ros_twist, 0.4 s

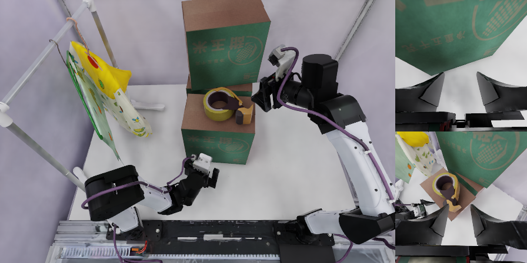R 336 -126 398, 69 60 -40, 65 -76 -1, 54. L 234 40 75, 88 -39 -27, -40 -91 0, 79. Camera -147 24 953, 53 5 -85, 3 -100 -5

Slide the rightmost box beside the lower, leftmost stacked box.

finished: true
